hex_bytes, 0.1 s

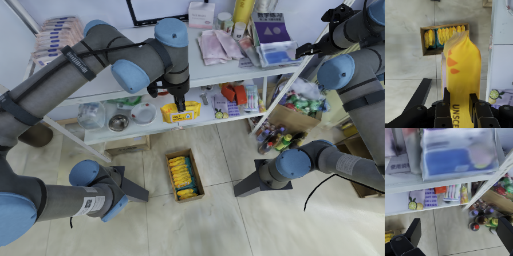R 463 511 581, -1 87 49, 100 -1 4, 87. L -48 567 374, 0 100 0, -18 0 98, 21. Camera 1691, 0 89 45, 100 0 0

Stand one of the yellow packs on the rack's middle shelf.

8008008008008008000107DC9037DD800800800FFF
